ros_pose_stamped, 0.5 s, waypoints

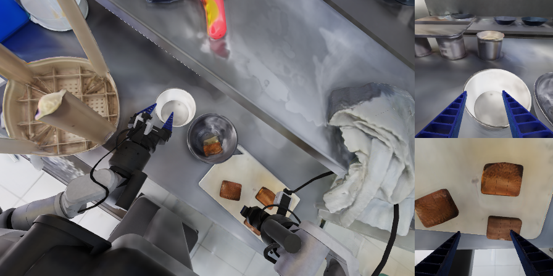R 258 -171 83, 15 0 -99, 2 -100 1, 83. L 363 282 121, 96 14 -26, 14 -99 0, 58. Camera 213 147 760, 24 -5 -97, 56 -81 18
right_pose: {position: {x: 0.2577, y: -0.1705, z: 0.0827}, orientation: {x: 0.997, y: 0.012, z: 0.074, w: 0.003}}
right_gripper: {position: 0.0831}
left_pose: {position: {x: 0.3629, y: 0.2819, z: 0.1212}, orientation: {x: -0.791, y: -0.058, z: -0.608, w: 0.043}}
left_gripper: {position: 0.0579}

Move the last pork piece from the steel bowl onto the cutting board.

right_pose: {position: {x: 0.3333, y: 0.0047, z: 0.1198}, orientation: {x: 0.954, y: 0.252, z: 0.162, w: 0.014}}
right_gripper: {position: 0.0835}
left_pose: {position: {x: 0.3627, y: 0.2819, z: 0.1213}, orientation: {x: -0.791, y: -0.058, z: -0.608, w: 0.043}}
left_gripper: {position: 0.0589}
